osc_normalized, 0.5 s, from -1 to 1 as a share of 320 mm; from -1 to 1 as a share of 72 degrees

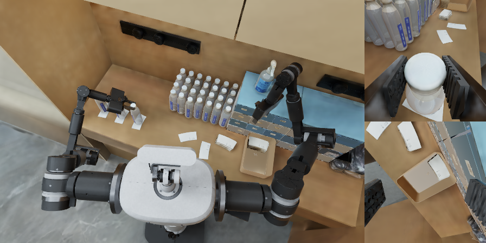R 424 -418 359, -4 1 -100, 67 -74 -3, 80. L 536 279 204, 5 -86 -50, -100 -6 1, 31. Camera -155 -48 1346, 47 2 -88, 7 -100 1

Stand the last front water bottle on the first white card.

[0.000, 0.000, 0.000, 0.000, 0.000, 0.000, -1.00, 0.002, 0.002, -0.006, -0.001, -0.002, 0.001, -0.33]
